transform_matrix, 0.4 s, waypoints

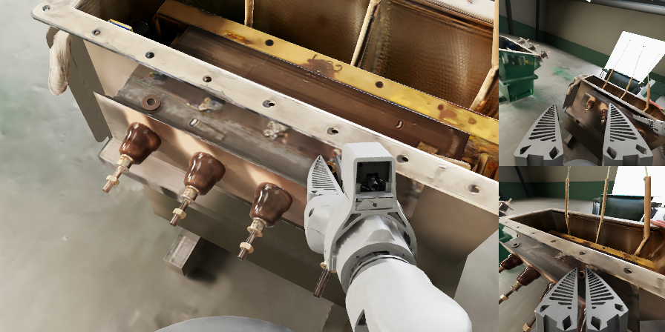R 576 -113 832, 78 12 -61, 14 -99 0, 15. L 353 263 976, 93 0 -37, 13 -94 32, 119. Camera 246 -39 1433, 47 5 -88, 10 -100 0
right matrix: 0.609 0.144 0.780 0.576 0.085 -0.990 0.116 -0.113 0.789 -0.004 -0.615 0.832; gripper: 0.015
left matrix: 0.350 0.133 0.927 0.353 0.346 -0.938 0.004 0.263 0.870 0.320 -0.375 0.976; gripper: 0.119

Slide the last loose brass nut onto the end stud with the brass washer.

right matrix: 0.562 0.241 0.791 0.565 0.249 -0.961 0.116 -0.111 0.789 0.132 -0.601 0.842; gripper: 0.011
